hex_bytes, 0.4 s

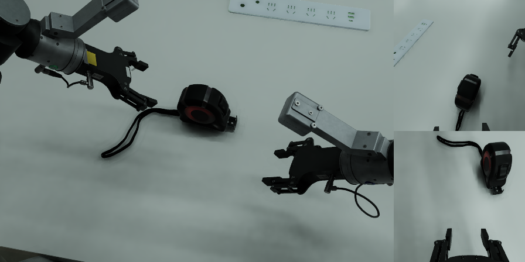R 131 754 368, -61 74 30, 43 -1 90, 46. L -89 713 508, 68 72 15, 20 1 -98, 70. Camera 821, 0 86 50, 100 0 0

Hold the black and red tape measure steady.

85E7F68B58B27B275C5C18B47EA8CF77E7C9890000
